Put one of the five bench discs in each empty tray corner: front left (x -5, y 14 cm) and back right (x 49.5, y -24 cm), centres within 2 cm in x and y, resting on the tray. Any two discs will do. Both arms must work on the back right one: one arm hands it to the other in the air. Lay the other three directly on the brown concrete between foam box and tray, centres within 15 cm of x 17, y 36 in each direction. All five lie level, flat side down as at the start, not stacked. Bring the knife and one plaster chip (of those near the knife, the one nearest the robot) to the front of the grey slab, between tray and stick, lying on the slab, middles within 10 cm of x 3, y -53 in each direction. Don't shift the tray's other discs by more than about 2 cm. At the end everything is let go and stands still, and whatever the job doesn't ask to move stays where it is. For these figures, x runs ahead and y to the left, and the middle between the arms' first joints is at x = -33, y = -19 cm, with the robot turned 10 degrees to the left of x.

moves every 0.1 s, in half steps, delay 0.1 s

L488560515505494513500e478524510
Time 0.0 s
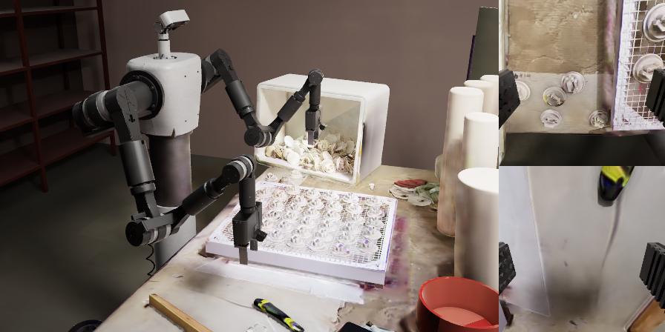C520 R502691582503600498466499406080e436673598 L574663783500600498463498407080e516659776

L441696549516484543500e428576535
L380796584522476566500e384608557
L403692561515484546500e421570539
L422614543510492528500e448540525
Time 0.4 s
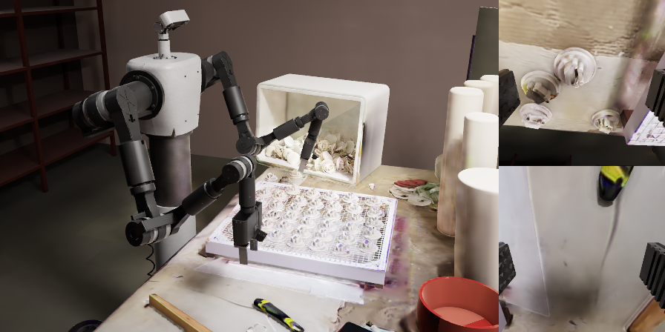C520 R502691582503600498466499406080e436673598 L561701793472596506476499403080e506669781

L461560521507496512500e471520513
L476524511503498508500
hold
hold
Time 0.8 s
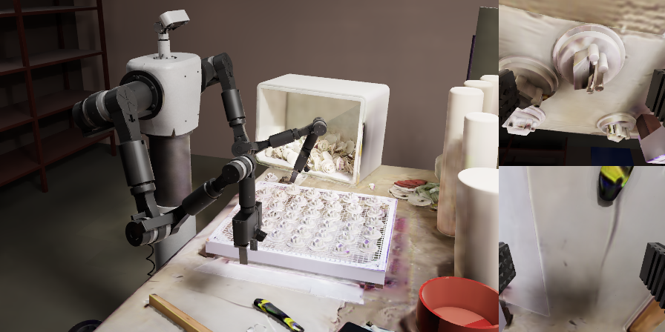C520 R502691582503600498466499406080e436673598 L553712797463593508479500402080e499673784

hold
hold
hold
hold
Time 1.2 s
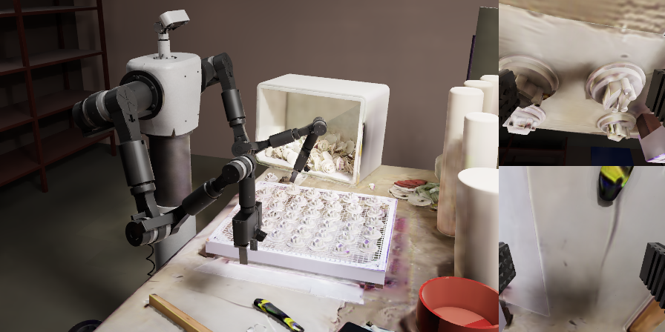C520 R502691582503600498466499406080e436673598 L553712797463593508479500402080e499674784

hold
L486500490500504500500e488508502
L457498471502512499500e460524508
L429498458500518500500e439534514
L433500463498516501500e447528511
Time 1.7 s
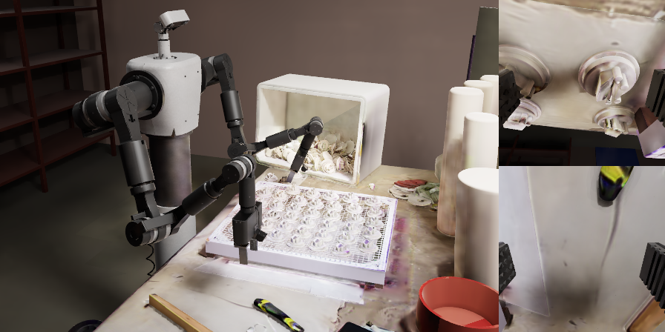C520 R502691582503600498466499406080e436673598 L546711792465593511472501404080e495676785

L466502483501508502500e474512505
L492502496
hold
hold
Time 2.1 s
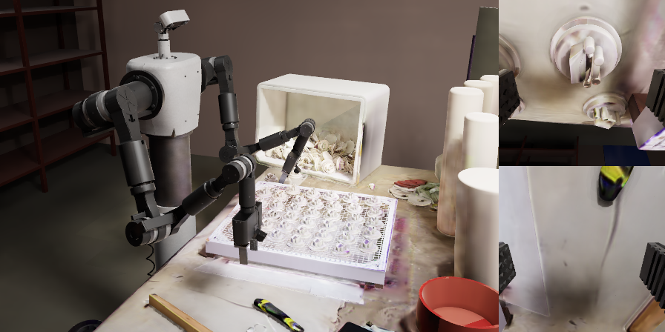C520 R502691582503600498466499406080e436673598 L542711790464593512469500405080e490679786

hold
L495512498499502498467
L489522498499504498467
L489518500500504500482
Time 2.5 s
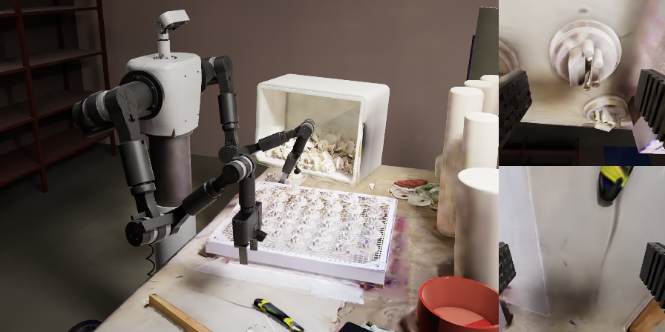C520 R502691582503600498466499406080e436673598 L541713790465593513468501405052e489680788

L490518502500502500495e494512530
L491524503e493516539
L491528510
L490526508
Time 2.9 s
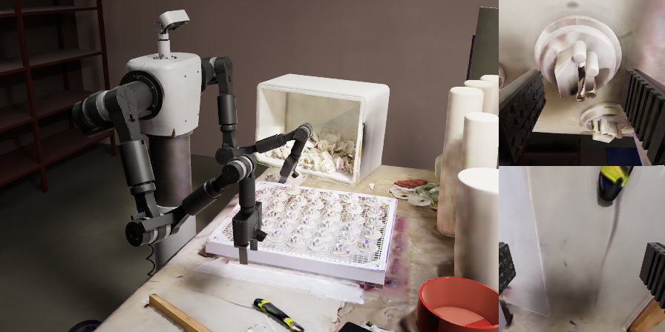C520 R502691582503600498466499406080e436673598 L539718789466593512467500406048e486682791

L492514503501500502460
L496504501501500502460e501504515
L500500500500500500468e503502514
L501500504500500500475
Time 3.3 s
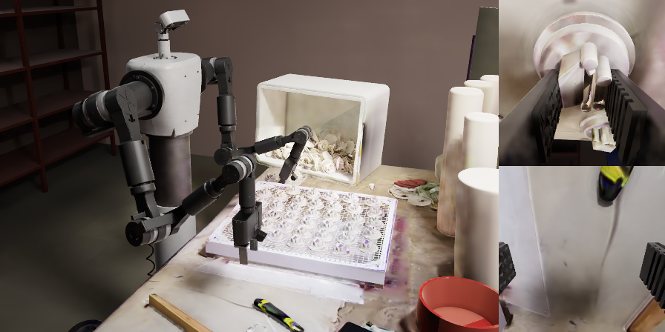C520 R502691582503600498466499406080e436673598 L539720789465593512467500406026e485683793

L501500502500500500475
L500500500500500500475
L515458495
L530414489
L532390488499516498490
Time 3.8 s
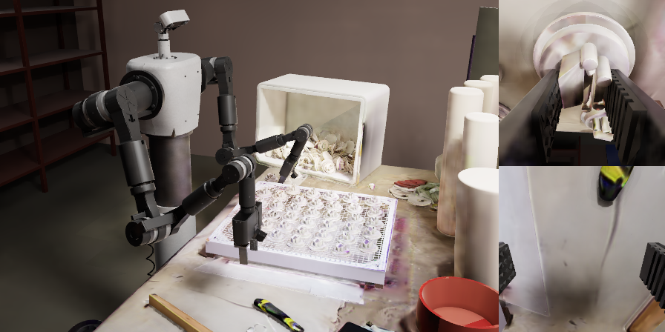C520 R502691582503600498466499406080e436673598 L540712789464592513467500406026e490681793

L521386494499532496490
L515434499499522496490e539488509
L508480499
hold
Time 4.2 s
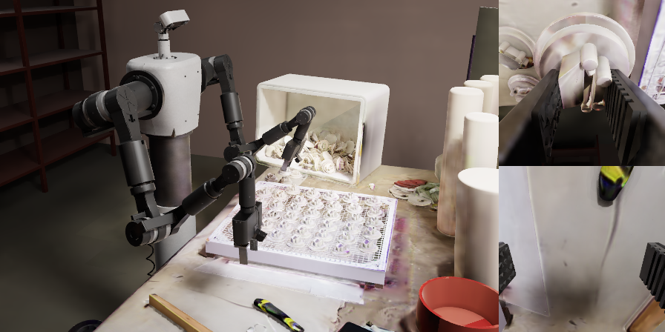C520 R502691582503600498466499406080e436673598 L543697788467593517453500412026e498678792

hold
hold
L513502495499506498490e508498504
L548506485497526492490e527492516
L589510470496550489490e551484530
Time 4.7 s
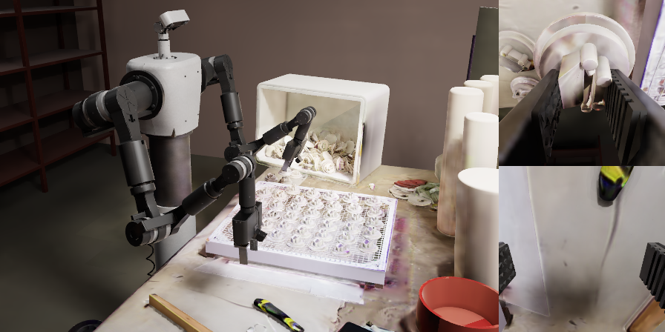C520 R502691582503600498466499406080e436673598 L547698786471594518446500416026e502676794

L617514458497568486490e573474544
L629518451502580487490e587464553
L629528455505586490490e594454559
L621536469509586495490e593446564
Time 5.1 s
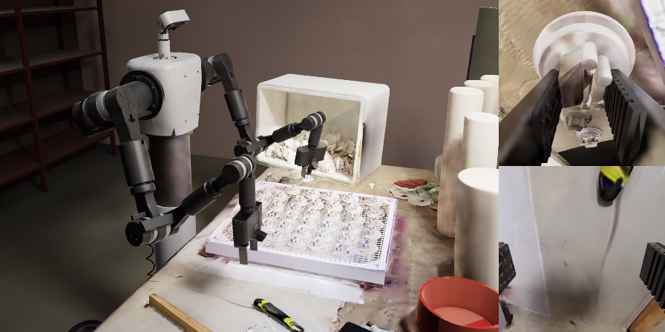C520 R502691582503600498466499406080e436673598 L573703775493596526409504460026e517670803

L605544491513578502490e589440563
L590546514515566505490e579438559
L576542532515550505490e563444551
L559532538512536504490e547456541
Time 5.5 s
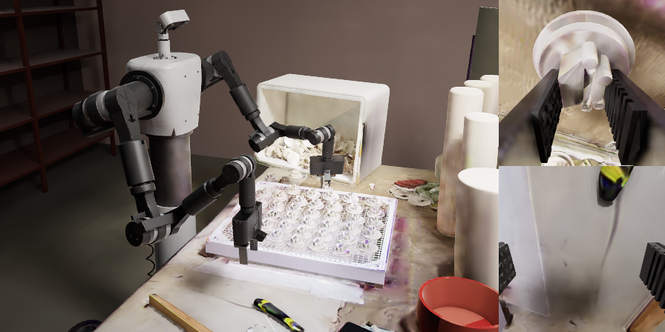C520 R502691582503600498466499406080e436673598 L590712773505594533400503506026e531661813

L534518530508520504490e526472525
L514506516504506501490e512488510
L504500505
hold
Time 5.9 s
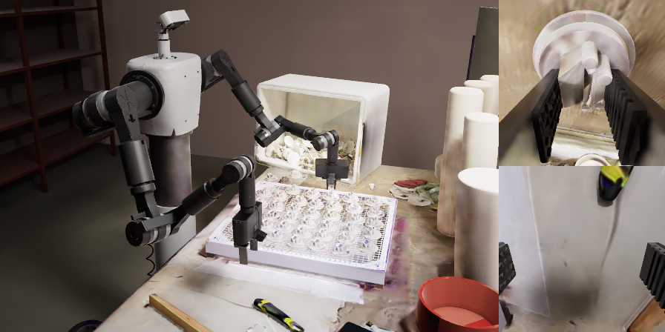C520 R502691582503600498466499406080e436673598 L596716778508593537402501519026e536655817

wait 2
L500510500
L500518500
L500516500
L500510500
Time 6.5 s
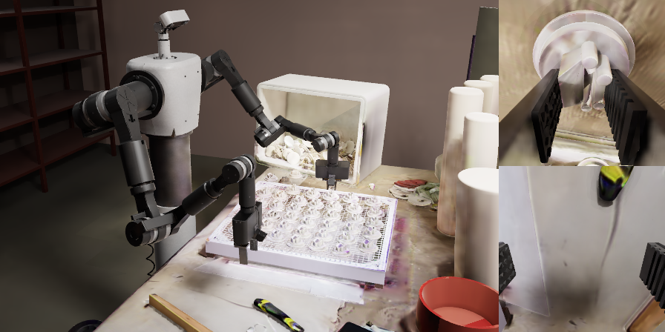C520 R502691582503600498466499406080e436673598 L596718778508593537402501519026e536655817

L500504500498500501514
L500500500498500501514
L498500501500500500509
hold
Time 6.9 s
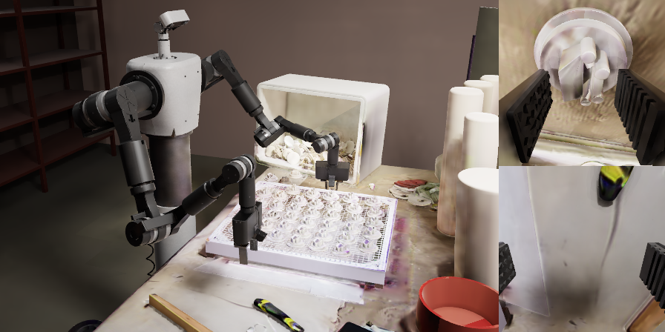C520 R502691582503600498466499406080e436673598 L596719778507593536402501519040e536655818

hold
hold
L498472490500500500523
L497444480500500500523
L482434519516500496510
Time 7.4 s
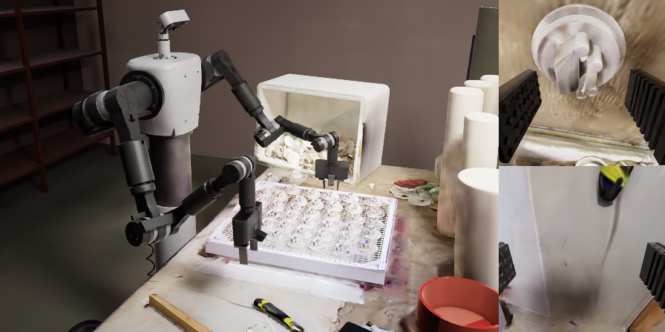C520 R502691582503600498466499406080e436673598 L595714777507593537402500519062e536655818

L462434565530500494500
L475466547519502495500
L495494515
hold
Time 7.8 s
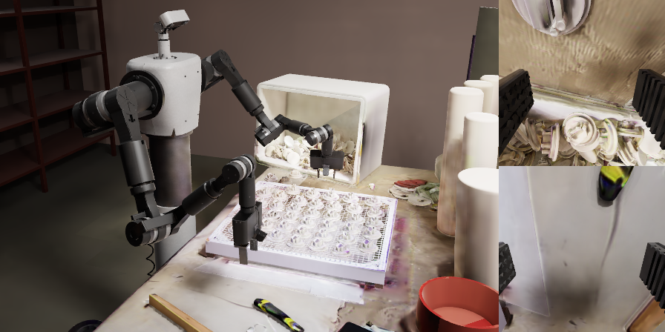C520 R502691582503600498466499406080e436673598 L590705784510587548402500519063e536655820

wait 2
L493506511e491510505
L476520540504502501500e467536525
L450536580509504501500e436564551
L425544617513504500500e404582575
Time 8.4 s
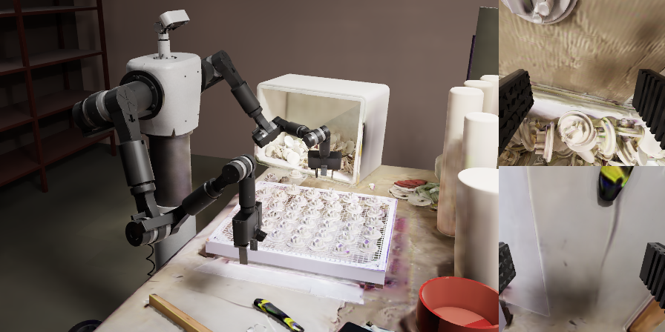C520 R502691582503600498466499406080e436673598 L586708792511585551402501521063e529661826

L406538645516500498500e382584590
L395526655518498498500e372572593
L396510648518496498500e376554587
L411498624516494498500e398534571
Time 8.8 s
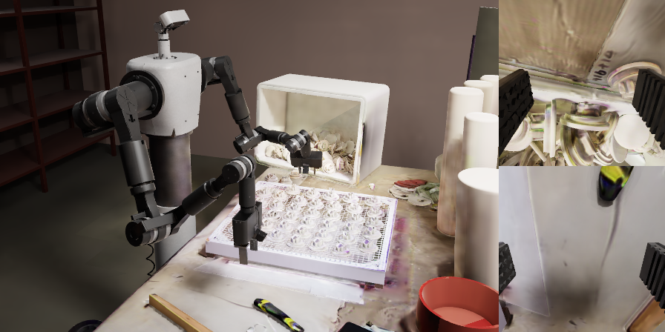C520 R502691582503600498466499406080e436673598 L568711823514577562402501521063e509675841

L441496579511496500500e435518545
L473500531e473506518
L492502507
hold
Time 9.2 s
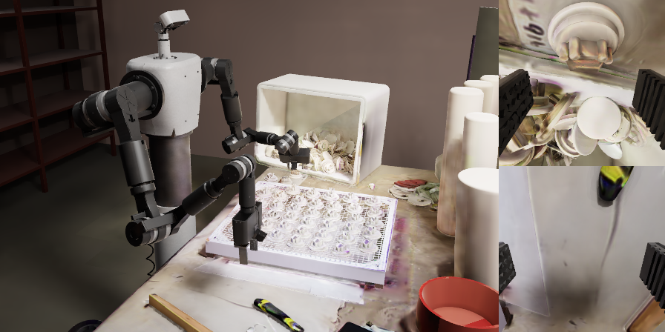C520 R502691582503600498466499406080e436673598 L560711832513574566402500519063e497678849

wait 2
L498510507500502500500
L497520514499506498500
L495518515500506500500
L497518514
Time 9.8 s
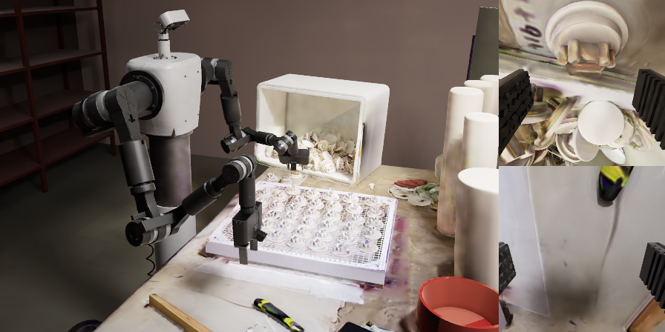C520 R502691582503600498466499406080e436673598 L560713834515575565402501521063e496678851

L502522512
L503526514
L501526515e481506501
L499516509e484508497
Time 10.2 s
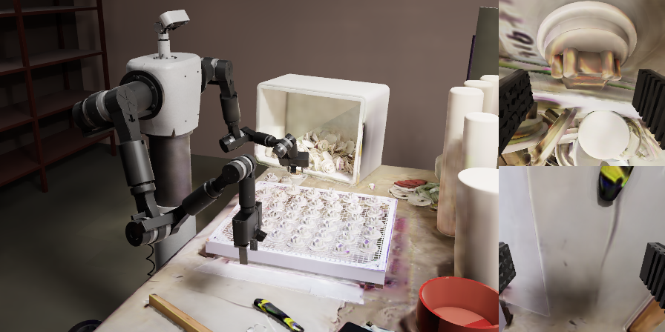C520 R502691582503600498466499406080e436673598 L561718837516574565403501522063e494678853

L496508501500500500460
L500502500500500500460
L500500500500500500460
L500500500500500500460
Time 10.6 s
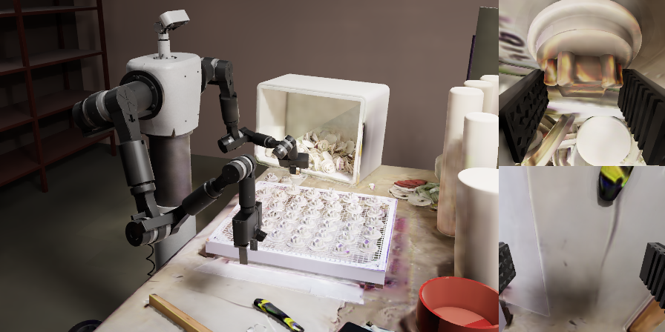C520 R502691582503600498466499406080e436673598 L561719838515574565402501522044e493679853

L500500500500500500460
L500500500500500500460
L492472484
L484444468
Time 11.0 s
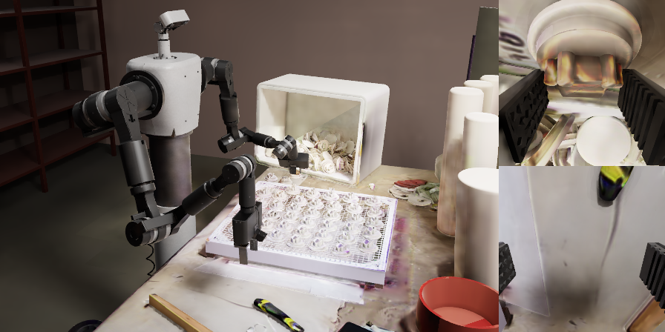C520 R502691582503600498466499406080e436673598 L559717837514574566402500522044e495678850

L521436446499484498490
L557438435497468499490
L546460451497480497490
L518484481
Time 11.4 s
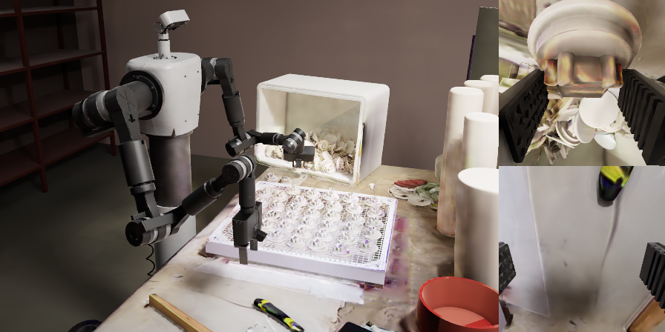C520 R502691582503600498466499406080e436673598 L565706827506575566400501509044e503678840

hold
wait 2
L503502497500498500490e505498496
L514508491500494500490e516494486
L528516483500486500490e529488475
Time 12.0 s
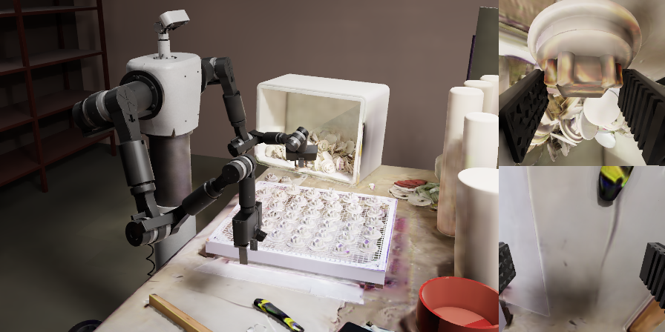C520 R502691582503600498466499406080e436673598 L566706826505574567400501506044e507677836

L539522477500480500490e542482463
L545522473500476500490e552474456
L548522468497472499490e561468450
L549520465497468499490e566460446
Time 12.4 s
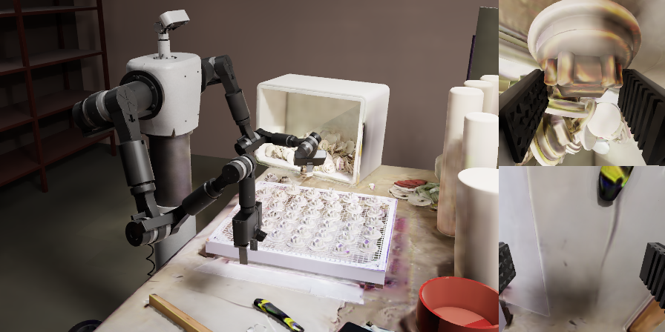C520 R502691582503600498466499406080e436673598 L574712821493575566401501489044e516672828

L546516464500464500490e566452442
L539510462500462500490e565448440
L532506461498464501490e561446444
L525500463500466500490e554444449
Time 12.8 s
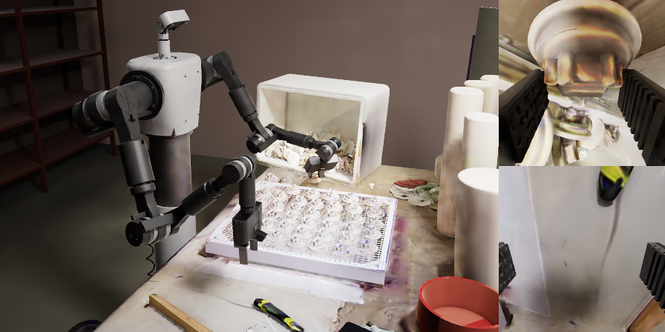C520 R502691582503600498466499406080e436673598 L582716814475575561407501462044e528663817

L518494468501468502490e547446453
L513494472501472502490e539452460
L507492478500480500490e528464473
L505492485500490500490e515480484
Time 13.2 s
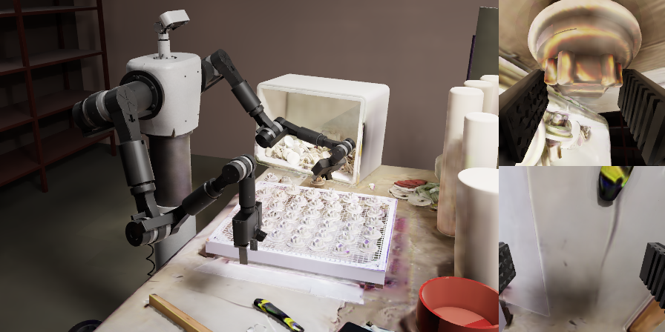C520 R502691582503600498466499406080e436673598 L584716808463575556417500444044e536654810

L504496494e508490493
hold
hold
hold
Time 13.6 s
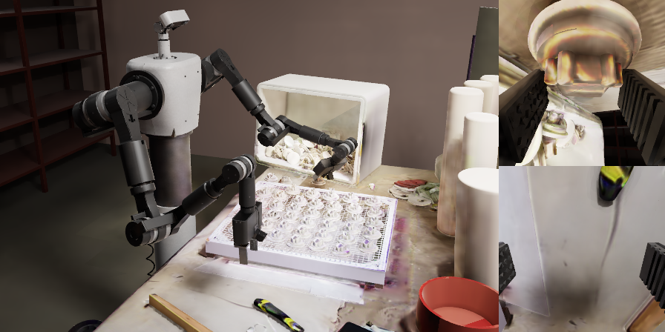C520 R502691582503600498466499406080e436673598 L584715808462574555418500443044e537652808

hold
L500510500
L500520500500498500490
L498516501
L499508498
L499504498500500500514
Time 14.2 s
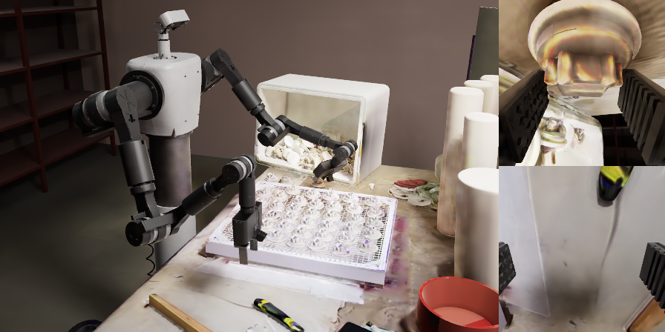C520 R502691582503600498466499406080e436673598 L584718808461574555418500442044e537652808

L500500500500500500514
L500500500500500500511
hold
hold
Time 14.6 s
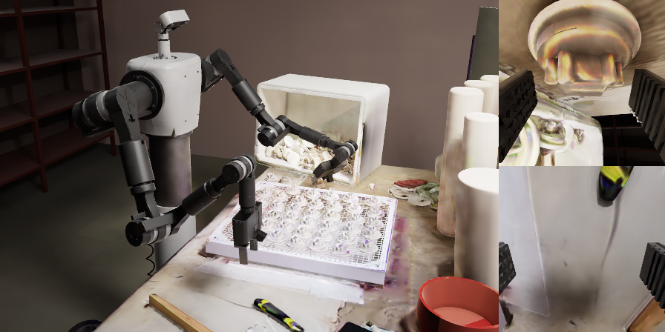C520 R502691582503600498466499406080e436673598 L584719808461574555419500442058e538651807

hold
L513456483
L524414466
L522438473
L509482490
hold
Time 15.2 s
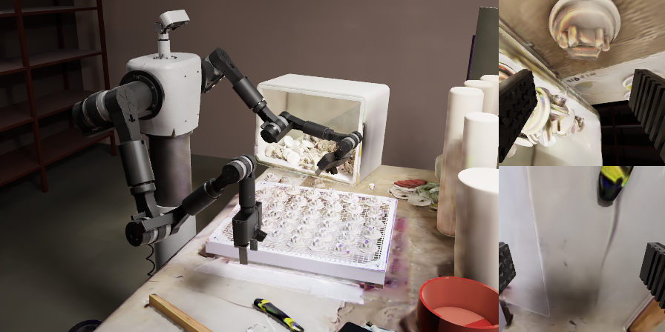C520 R502691582503600498466499406080e436673598 L588707803462575554419501442058e540647805

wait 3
L495502493499498498500e497502497
L483506476495490498500e489514493
L467512455486480497500e477526489
L452516439481470494500e465540485
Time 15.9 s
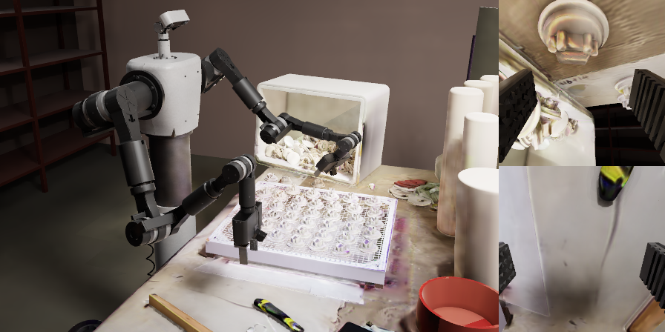C520 R502691582503600498466499406080e436673598 L584709799459577548423499436058e537651803

L439516431479462495500e451550482
L426512431477452496500e439558478
L419510440476442498500e427562475
L410508456478432504500e418562472
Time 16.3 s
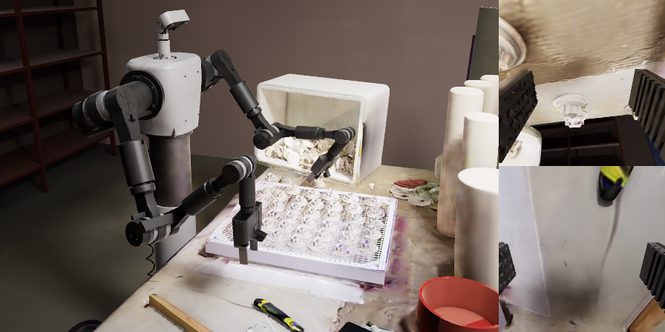C520 R502691582503600498466499406080e436673598 L572710787451584524446492416058e528659800

L404506475484424508500e410560469
L397506493488420513500e404556469
L390506508493418515500e401550468
L387506522499420520500e399544469
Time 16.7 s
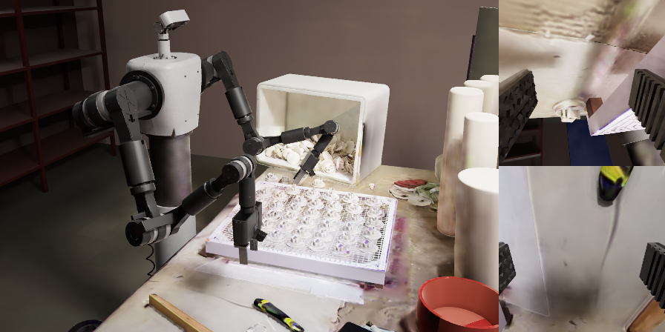C520 R502691582503600498466499406080e436673598 L550710784444581480508482402058e508672793

L384506532503422525500e404534471
L384504533505428526500e411526473
L392502531506438523500e421520476
L408502527508448521500e435514479
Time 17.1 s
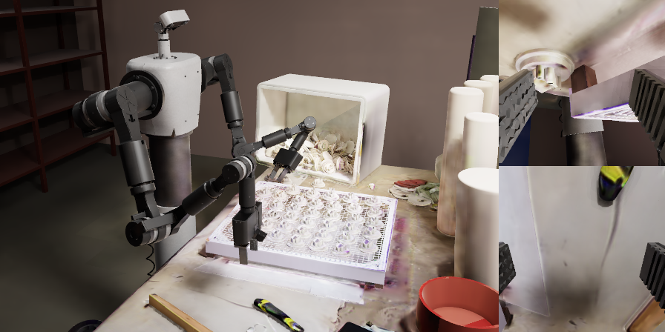C520 R502691582503600498466499406080e436673598 L527711791448572454559492420058e491678788

L428500520506462517500e452508485
L457500511504478511500e471504491
L482500504501492504500e490502495
L496500501
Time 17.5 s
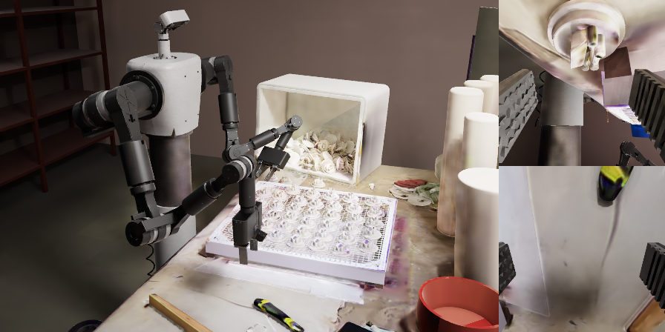C520 R502691582503600498466499406080e436673598 L517711793451570447573500432058e483679786

hold
hold
hold
L497510492500500500484
L497520486501500502484
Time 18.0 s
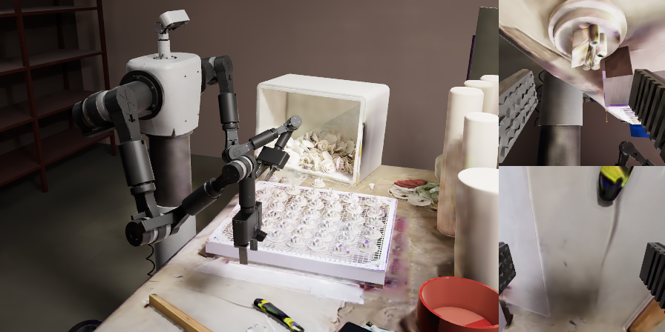C520 R502691582503600498466499406080e436673598 L517711793452570447574500432049e482680785

L496518489501500502493
L495518491
L490522491
L488526490
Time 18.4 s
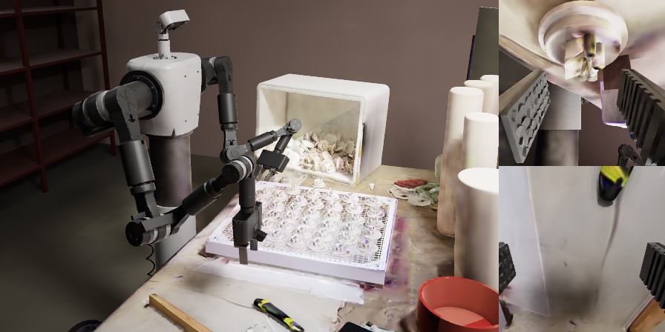C520 R502691582503600498466499406080e436673598 L516715791452570447574500433043e480680785

L490526491
L494516494
L495504498498500501460e490506512
L498500501500500500460e493506511
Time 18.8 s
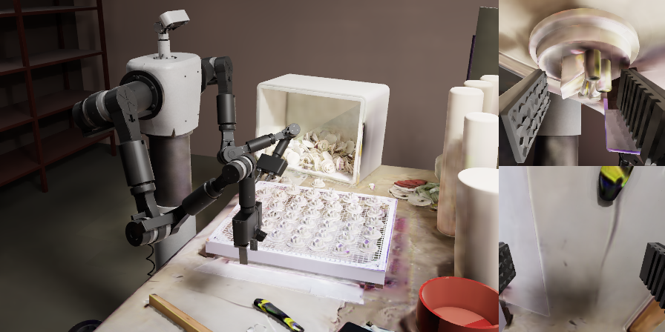C520 R502691582503600498466499406080e436673598 L514719789451569447574500432027e477681785

L499502503500500500474
L500500500500500500475
L500500500500500500475
L518464527
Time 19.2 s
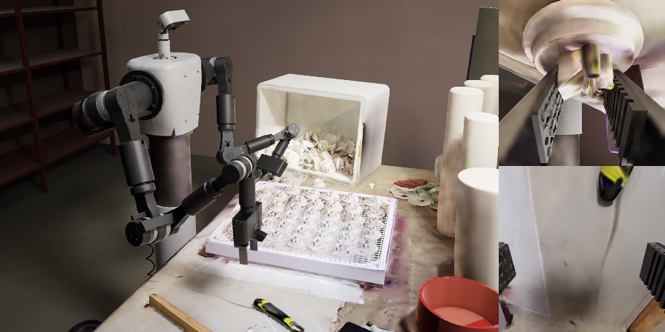C520 R502691582503600498466499406080e436673598 L514719789451569447573500432026e479681786

L535426555
L534450541
L516486514
hold
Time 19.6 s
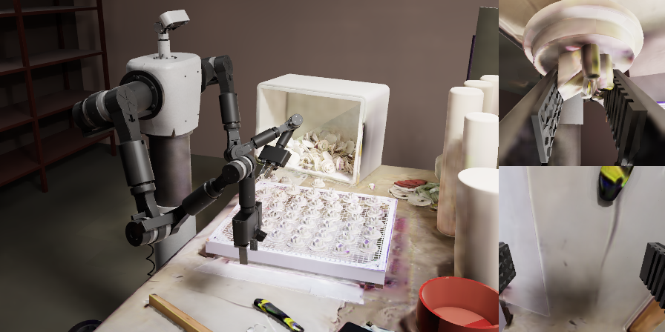C520 R502691582503600498466499406080e436673598 L519710797451570447574500432026e486680789

hold
L511502496e505500502
L541508489499502498490e521498511
L576512481498506494490e544494522
L606514474498508494490e563488532
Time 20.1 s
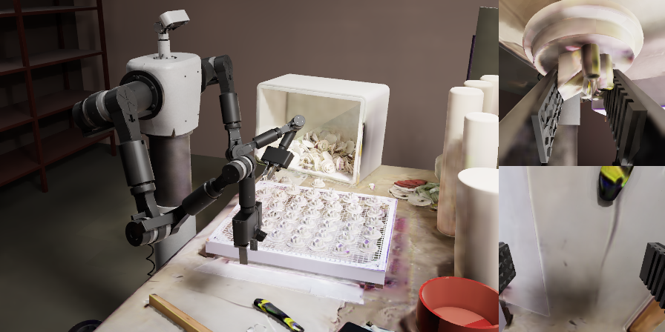C520 R502691582503600498466499406080e436673598 L527712794452570447573498431026e490679792

L622512466498508494490e577482542
L627510462501506496490e584476548
L621506464e586470550
L610504469501498502490e584464550
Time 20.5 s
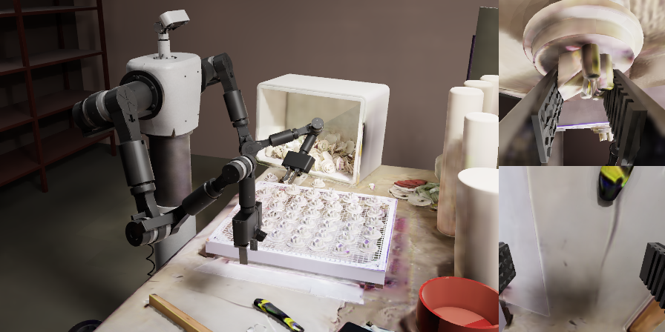C520 R502691582503600498466499406080e436673598 L552715785452570448570496429026e505675800

L594502477502496506490e577462549
L576500485504496505490e566464542
L557498492504494505490e550470531
L533498497503496503490e528482519
